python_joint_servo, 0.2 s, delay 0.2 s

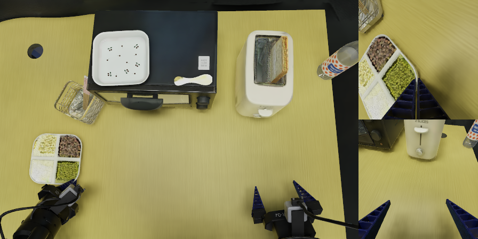R joints 47 -22 13 -143 -6 31 -88, 247 -229 106, 81 11 -58, 16 -99 4, 103. L joints 34 62 -12 -117 14 21 95, 251 382 19, 62 -10 -78, -64 -64 -43, 6. Camera 302 3 844, 18 5 -98, 1 -100 -5
right.servo_j([0.819, -0.383, 0.219, -2.488, -0.108, 0.535, -1.530])
right.gripper.move(0.103)
left.servo_j([0.585, 1.085, -0.205, -2.039, 0.238, 0.360, 1.656])
left.gripper.move(0.006)

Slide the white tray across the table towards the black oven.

left.servo_j([0.674, 1.021, -0.208, -2.130, 0.156, 0.376, 1.689])
left.gripper.move(0.000)
